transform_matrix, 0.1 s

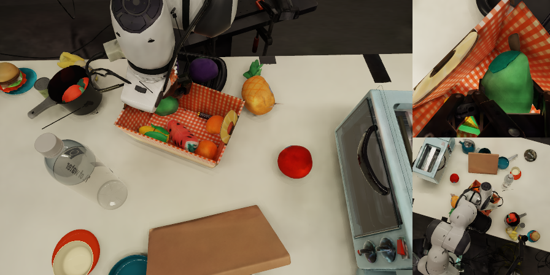R 413 -325 65, -21 2 -98, -5 100 3, 59. Camera 806 -366 631, -42 16 -89, 38 92 -2
matrix: -0.977 -0.047 -0.206 0.413 -0.052 0.998 0.018 -0.325 0.205 0.028 -0.978 0.065; gripper: 0.059

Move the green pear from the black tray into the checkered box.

matrix: -0.979 -0.082 -0.184 0.417 -0.082 0.997 -0.008 -0.337 0.184 0.007 -0.983 0.047; gripper: 0.019
